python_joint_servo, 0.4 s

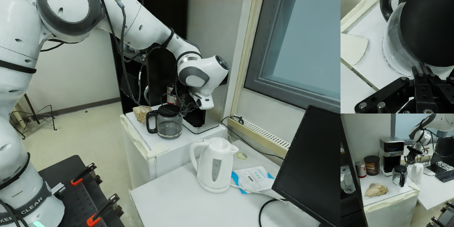R joints 10 34 -24 -97 47 109 25, 636 10 153, -5 53 -85, 86 46 24, 0. Camera 110 -490 576, 59 64 -50, 74 -68 0
arm.servo_j([0.183, 0.598, -0.422, -1.694, 0.817, 1.899, 0.444])
arm.gripper.move(0.000)

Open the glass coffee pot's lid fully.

arm.servo_j([0.200, 0.559, -0.427, -1.706, 0.798, 1.884, 0.494])
